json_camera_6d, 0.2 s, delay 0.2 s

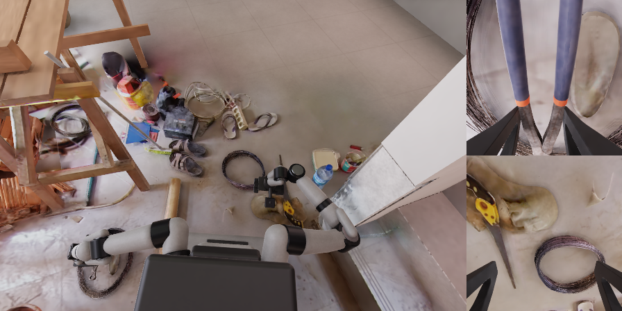R 160 174 1162, -4 52 86, -100 -9 1, 89. L -698 531 1222, -1 51 86, 100 -6 5, 38. Camera 1415, 3 -52 -85
{"right": {"position": [0.160, 0.174, 1.162], "rotation": [-0.079, 0.852, -0.517, -0.996, -0.087, 0.008], "gripper": 0.089}, "left": {"position": [-0.698, 0.531, 1.222], "rotation": [-0.076, -0.856, 0.512, 0.997, -0.061, 0.046], "gripper": 0.038}}

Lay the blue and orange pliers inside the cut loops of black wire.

{"right": {"position": [0.160, 0.174, 1.162], "rotation": [-0.079, 0.852, -0.517, -0.996, -0.087, 0.007], "gripper": 0.089}, "left": {"position": [-0.704, 0.533, 1.217], "rotation": [-0.079, -0.852, 0.518, 0.997, -0.055, 0.062], "gripper": 0.000}}
